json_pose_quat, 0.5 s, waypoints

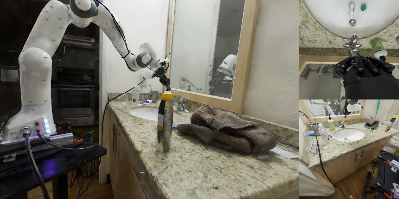R 687 -314 163, 49 -31 -82, 53 85 0, 0. Camera -241 -822 242, 80 58 -15, 59 -80 5
{"arm": {"position": [0.687, -0.314, 0.163], "rotation": [0.290, 0.261, 0.917, -0.084], "gripper": 0.000}}

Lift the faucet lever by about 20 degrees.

{"arm": {"position": [0.686, -0.317, 0.103], "rotation": [0.289, 0.263, 0.917, -0.083]}}
